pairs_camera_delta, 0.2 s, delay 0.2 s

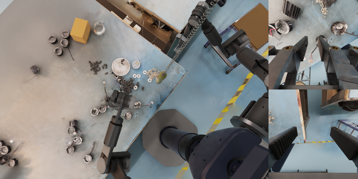R 288 -256 1312, 4 17 99, 66 -74 10, 74. L -82 109 1251, 1 24 97, 99 -14 3, 25. Camera 1376, 1 -14 -99

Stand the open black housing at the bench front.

R: position x=+1 y=-2 z=+0 | L: position x=-42 y=+28 z=-29 rotation rx=+1.8 ry=+5.1 rz=+35.4 grip=-1
